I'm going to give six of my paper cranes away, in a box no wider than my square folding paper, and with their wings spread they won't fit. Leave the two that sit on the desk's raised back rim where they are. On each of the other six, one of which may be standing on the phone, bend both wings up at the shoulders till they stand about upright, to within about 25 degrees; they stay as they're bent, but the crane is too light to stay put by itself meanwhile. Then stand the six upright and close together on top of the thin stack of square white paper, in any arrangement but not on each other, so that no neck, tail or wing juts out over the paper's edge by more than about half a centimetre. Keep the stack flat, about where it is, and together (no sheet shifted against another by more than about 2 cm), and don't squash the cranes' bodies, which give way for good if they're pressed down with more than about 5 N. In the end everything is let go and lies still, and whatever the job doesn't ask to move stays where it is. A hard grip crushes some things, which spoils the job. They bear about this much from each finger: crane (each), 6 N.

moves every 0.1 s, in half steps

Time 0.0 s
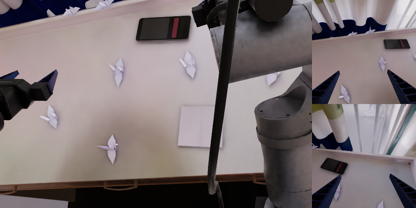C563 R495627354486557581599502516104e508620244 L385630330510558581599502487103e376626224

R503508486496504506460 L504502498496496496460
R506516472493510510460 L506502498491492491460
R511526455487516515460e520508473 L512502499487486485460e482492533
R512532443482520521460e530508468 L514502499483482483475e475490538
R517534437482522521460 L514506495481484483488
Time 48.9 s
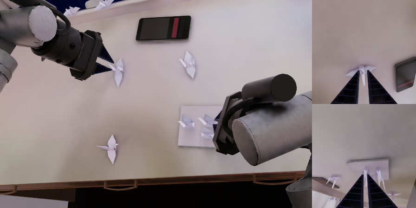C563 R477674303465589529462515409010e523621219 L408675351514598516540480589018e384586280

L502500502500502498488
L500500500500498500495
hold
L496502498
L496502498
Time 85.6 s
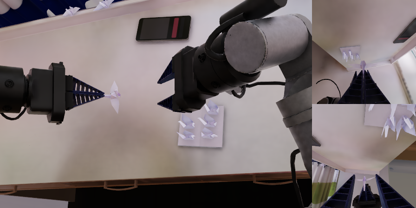C563 R448649315427568510497511401045e523613248 L421644316564576514499483599003e342598250

R415484516506490527500 L506494504
R437488511505492520500
R457492509503494514500
R481496507502498506500
R496498504
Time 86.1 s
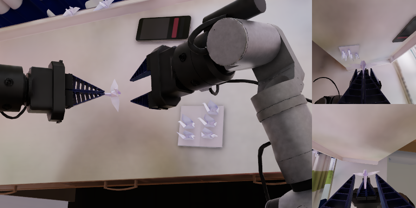C563 R436647317418557507501514401045e515614251 L421643317564576514498483599003e342598250

hold
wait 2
R482510501500502498500
R464520499498504496500
R454518495
R460512499498502500500
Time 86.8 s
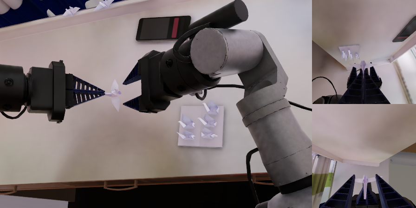C563 R429650317419559509499513401045e512615251 L421643316564576514498483599003e342598250

R468498500
R474486498e507492511
R482476499502500500486e517488511
R492476497502498498486
R492472495502498500491
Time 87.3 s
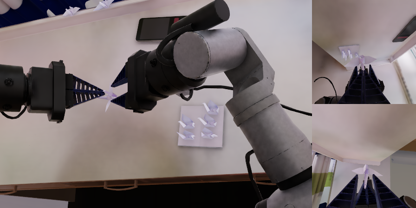C563 R424646317419559509498512401033e512614253 L421643317564576514498483599003e342598250

R494474498
R496486498500500500488
R500496500500500500488
R502500500500500498493
hold
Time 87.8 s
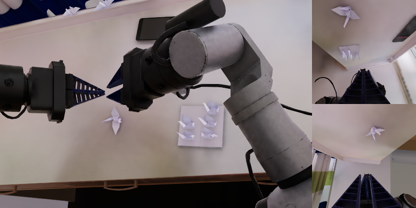C563 R423644317419559509498512401020e513614253 L421643317564576514498483599003e342598250

hold
hold
R522492498500498500510
R542484497500498500510
R556480500502502500506
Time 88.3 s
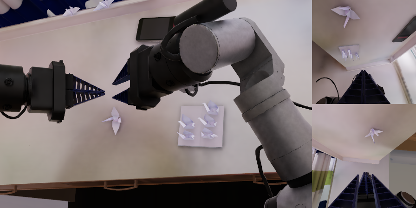C563 R429642316419559508499512401029e516613253 L421643317564576514498483599003e342598250

R556478496
R534486498
R510496501e512494501
hold
hold
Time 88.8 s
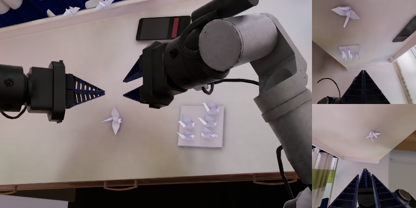C563 R435640316420559509498513401029e521612252 L421643317564576514498483599003e342598250

hold
hold
L488514495508502503515
L479528490514504507515
L463546485519506513508
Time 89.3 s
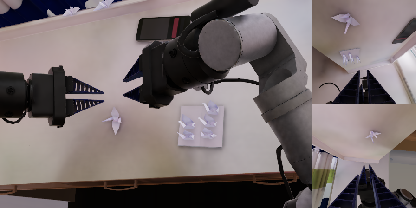C563 R435639316419559509498513401029e521612252 L418647315562576518501476597017e340599246

L457556481525508516500
L452566474527506516500
L452566472527508516500
L454562473525508516500
L458558477523506516500
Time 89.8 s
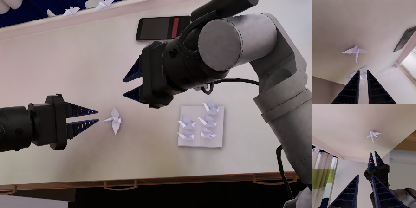C563 R435639316419559509498513401029e521612252 L407663310552578534513453587017e335601231

L467544482517504511500
L477530486512504507500e503510464
L486514495506502504500e503508480
L496504500
hold
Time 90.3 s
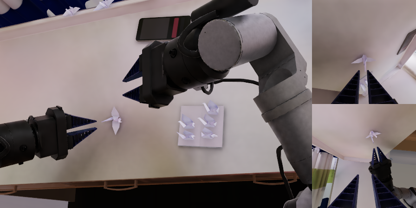C563 R435639316419559509498513401029e521612252 L403668308550578539517448584017e335603225

hold
hold
L509516511
L521530520500500498500
L523532518
L517530515
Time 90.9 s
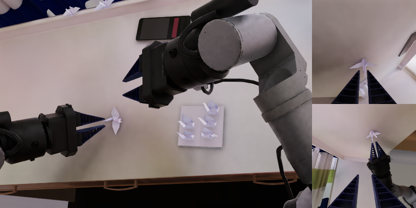C563 R435639316419559509498513401029e521612252 L406674311550577539516448584017e339606227

L509516511
L504504504
hold
hold
hold
L500500502500500498489
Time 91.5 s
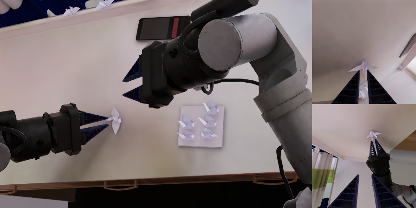C563 R435639316419559509498513401029e521612252 L407675312550577539516448584017e340607228

L500500502500500498489
L498500502500500500495
hold
hold
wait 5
R500506502500498500517 L504480502
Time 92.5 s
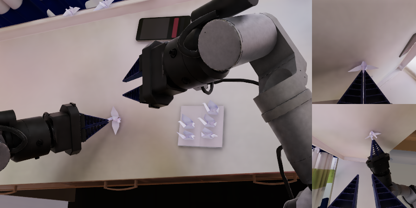C563 R435640316419559509498513401033e521612252 L407674312551577538516448584004e340607229

R500512502500498500517 L510460505
R500520502500498502509 L521434510494498496500
R498524504 L527422512486498493500
R500528504 L529426516481496491500
R498528504500498502500 L527442514473494486500
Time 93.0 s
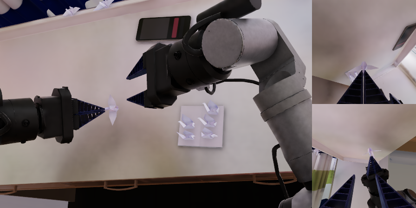C563 R435645317419558508500514401045e519612252 L413658314555578530510459591004e339603237

R498524502 L525452512471494486500
R498522502 L525452514471492486500
R498516502 L523456514473492486500e525498544
R498512502 L519462513475494488500e525498540
R498506502 L516472507481496491500
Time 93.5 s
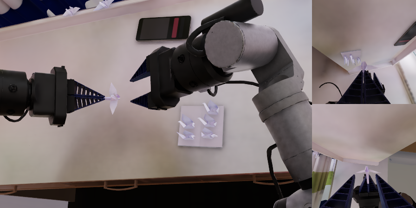C563 R435649318418557508500513401045e518613252 L419648316562577514501481598004e344602248

L512480507488496493500
L506492502494498498500
hold
hold
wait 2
L500518500496500506500
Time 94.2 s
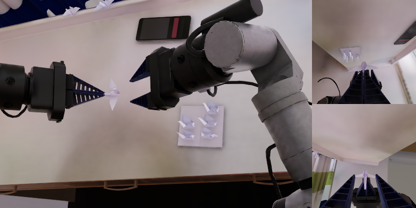C563 R435649318418557508500513401045e518613252 L420645317564576511499486599004e345601251

L498534500493500512500
L494554502491500519500
L492566501488500525500
L494572502486500527500
L494574504486500527500
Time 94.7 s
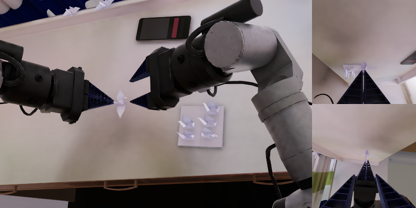C563 R435649318418557508500513401045e518613252 L418660317549587504501495600004e351600257

L494566502488500521500
L494558500491500515500
L496546500495500510500
L500532500
L500516502
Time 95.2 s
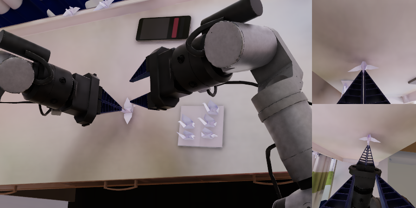C563 R435649318418557508500513401045e518613252 L417674318538593498501502600004e358601262

L500506500
L500500500500500500506
L500500500500500500506
hold
hold
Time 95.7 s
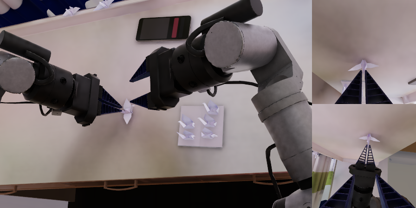C563 R435649318418557508500513401045e518613252 L417674318537593498501502600008e358602262

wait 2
L498504500
L496508500
L496506500
L498504498
hold
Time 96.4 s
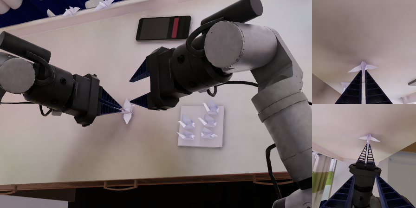C563 R435649318418557508500513401045e518613252 L416675318537593498501502600008e358602262

hold
hold
hold
hold
hold
hold
hold
hold
L496500500
L490500499
L492500501
L496498502
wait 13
L504482500
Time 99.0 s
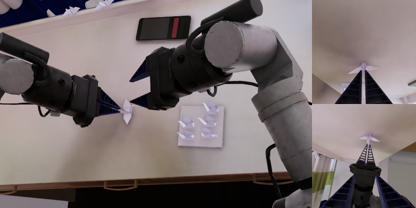C563 R435649318418557508500513401045e518613252 L415674317537593498500502600008e357601261

L508464499
L516440501504502494500
L518424499507502490500
L514420499511502483500
L512424499516504475500
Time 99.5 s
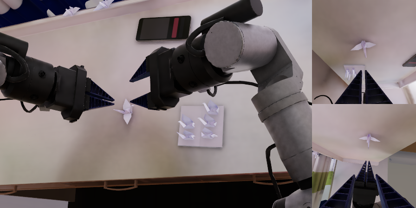C563 R435649318418557508500513401045e518613252 L419657317547588502502496600008e352599259

L508438501514504475500
L506448500512504477500
L504464500509502483500e490514475
L502476500507500490500e495514482
L504488498504500494500
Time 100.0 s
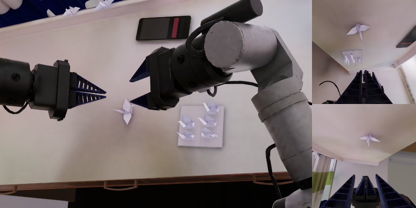C563 R435649318418557508500513401045e518613252 L420647317560580509503487599008e347601254

hold
hold
hold
hold
L494518502496500506509
L488534501493498512509
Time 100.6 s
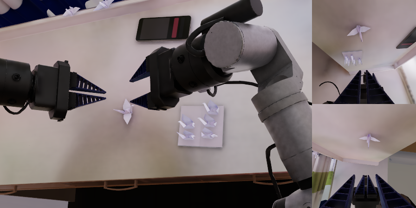C563 R435649318418557508500513401045e518613252 L419648317559580508502488599012e347601253

L480552501491498519505
L476564500486498523500
L474572502484496525500
L472576504486496527500
L490570501491498517500
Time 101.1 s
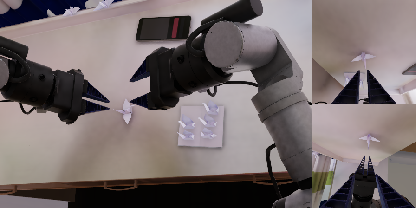C563 R435649318418557508500513401045e518613252 L413666318540592500501500600017e353600259

L508560499495500508500
L512544499
L510530501
L504514502
L502504500
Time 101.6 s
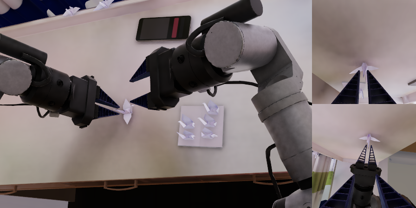C563 R435649318418557508500513401045e518613252 L415675317538592498501502600017e358603260

hold
hold
L500500502500500502489
L500500502500500502489
L502500500500500500495
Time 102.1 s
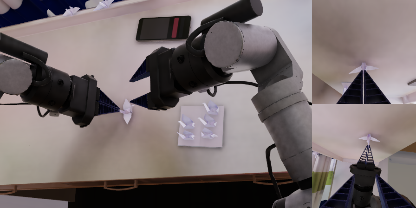C563 R435649318418557508500513401045e518613252 L415675318538593498501501600004e358602260

hold
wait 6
L504482498
L508464499
L512438501502502494500
L516420501507502490500
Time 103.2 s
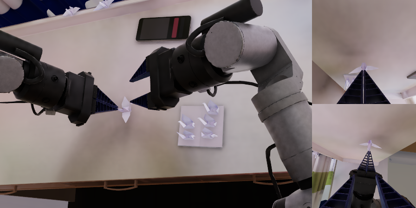C563 R435649318418557508500513401045e518613252 L417666317540592499501501600004e356601260

L514418503513504483500
L510422501516508475500
L504436502514506475500
L502444502514504477500
L500462500509502485500
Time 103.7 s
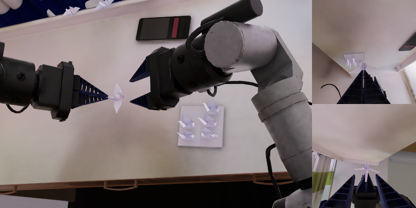C563 R435649318418557508500513401045e518613252 L419649317557582506505489599004e349600255

L500474502507502490500e497510486
L502484502504502494500e503510492
L500494500
hold
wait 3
R482510499498498498500
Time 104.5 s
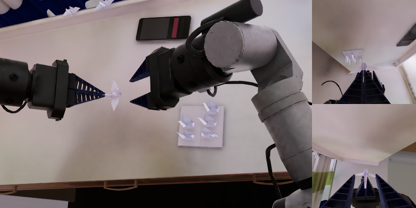C563 R435649318418557508500513401045e518613252 L419646317560580508505486599004e348602253

R464520499494498496500
R456520499494500496500
R460518501
R468502498
R476488498
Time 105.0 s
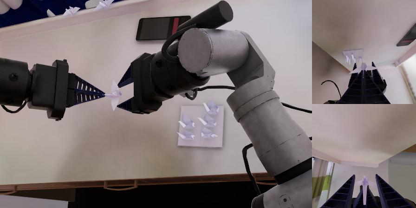C563 R425653317420559505501510401045e511613255 L419646317560580508505486599004e348602253

R484478499500498500486
R488474497500498500486e511490511
R492472497500500500491e515490509
R494474498
R496486498502500500488
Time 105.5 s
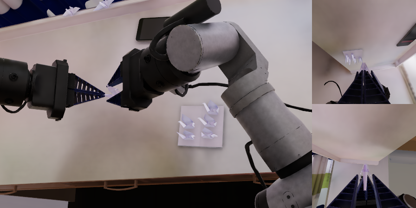C563 R422646317419559505501510401029e513611257 L419646317560580508505486599004e348602253

R500496500502500500488
R502502500500500500493
hold
hold
hold
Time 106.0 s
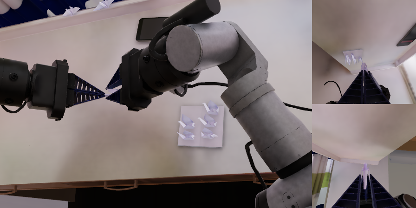C563 R422646317419559505501510401021e513611257 L419646317560580508505486599004e348602253

R522492500500500498510
R544484499500500498510
R556478500500500500506
R558476498
R534486500
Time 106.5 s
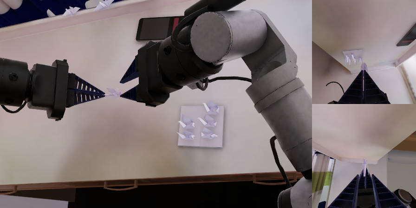C563 R432642316420559505501510401029e520610256 L419646317560579508505486599004e348602253

R510496501
hold
hold
R522492506500500500516
R545486511500500500515
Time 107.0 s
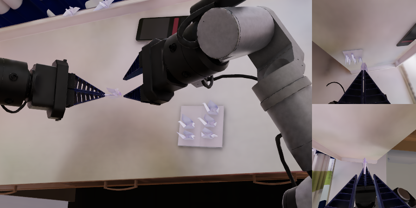C563 R436640317420559505502510401040e522609256 L419646317560579508505486599004e349602254

R574480527500502500508 L518506499498502504500
R586476534 L538512497497502508500
R591480551 L567516493495506512500
R586486558 L581520492495508514500
R583490566 L593522491495510518500
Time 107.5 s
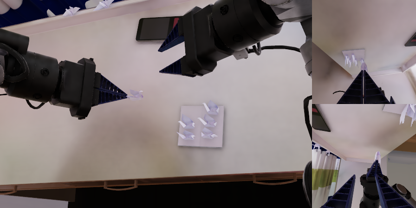C563 R456636326420559505502511401044e527602261 L431650316554584504509490599004e356602260

R581492568 L597526489493510520500
R572490563 L597530491493510518500
R564492555 L589536492493508518500
R547494542 L563550493495504512500e575506514
R532494528 L539560493498502506500e550516498
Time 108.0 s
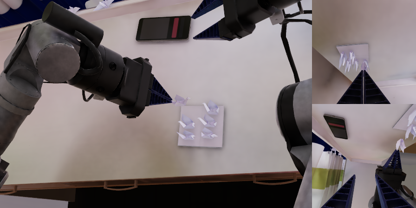C563 R474634342420559506501512401044e521582277 L454661314540591496517497599004e379601270

R511496513 L519562493
L515556493
L507544492
L505530492
L502514496
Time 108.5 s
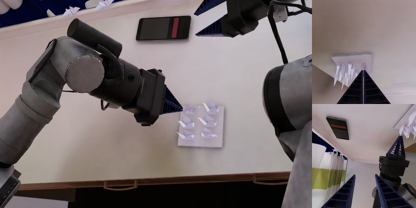C563 R475634342420559507500511401044e518577280 L457672312540592495517498599004e383604268

L502506498
L502502500500500500509
L502500498500500500509
L502500498500500500506
hold
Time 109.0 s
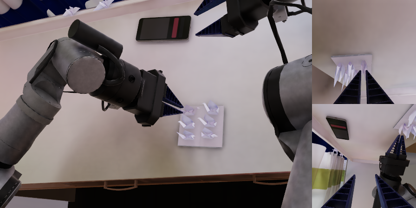C563 R475634342420560506500511401044e518577280 L457672312540592495517498599012e383604268

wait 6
R500500500500500500500 L494480502
L486460503
L477434506
L475418508
L469418508504502498533
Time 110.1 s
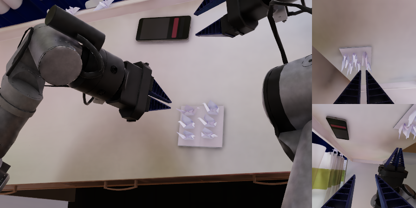C563 R475634342420560506500511401044e518577280 L452659312540592494516499599018e378602269

L463424507502502500533
L466444506502500500520
L475458506
L486480501
L496494502
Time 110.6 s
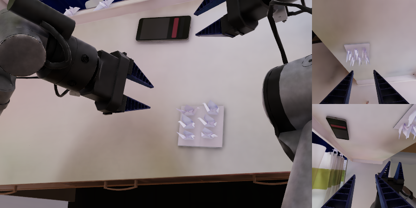C563 R475634342420560506500511401044e518577280 L446649313540592495517498599044e372598271

hold
hold
hold
hold
hold
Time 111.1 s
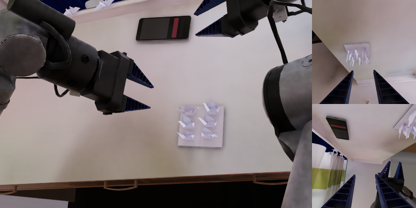C563 R475634342420560506500511401044e518577280 L446649313540592495517498599044e372598271

hold
hold
hold
hold
hold
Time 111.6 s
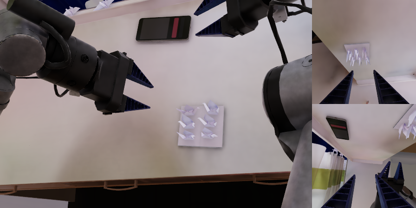C563 R475634342420560506500511401044e518577280 L446649313540592495517498599044e372598271

hold
hold
hold
hold
hold
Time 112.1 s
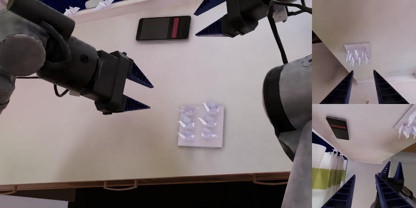C563 R475634342420560506500511401044e518577280 L446649313540592495517498599044e372598271

done
